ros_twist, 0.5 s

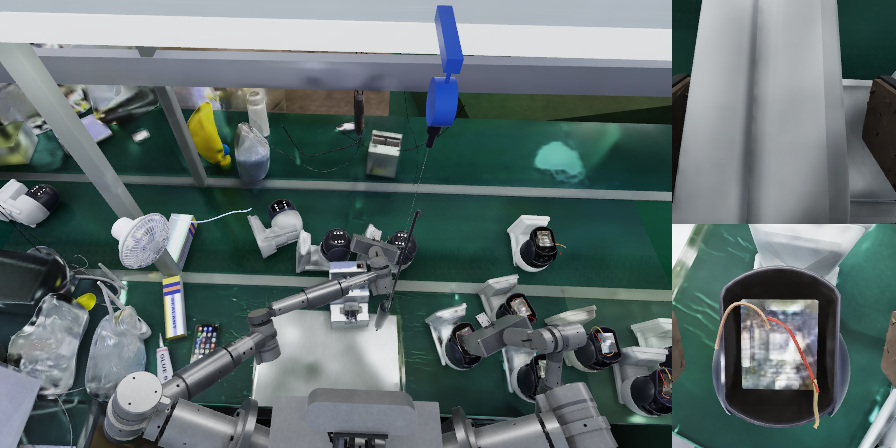R 302 -347 231, 37 18 -91, 46 -89 1, 78. L 655 -67 126, 68 1 -74, -18 -97 -18, 60. Camera -103 36 1376, 55 2 -83, 4 -100 1

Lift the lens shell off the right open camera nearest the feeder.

right_twist: {linear: {x: 0.022, y: 0.013, z: -0.093}, angular: {x: -0.03, y: -0.01, z: -0.01}}
right_gripper: {position: 0.078}
left_twist: {linear: {x: -0.008, y: 0.008, z: 0.132}, angular: {x: 0.02, y: -0.01, z: -0.21}}
left_gripper: {position: 0.059}
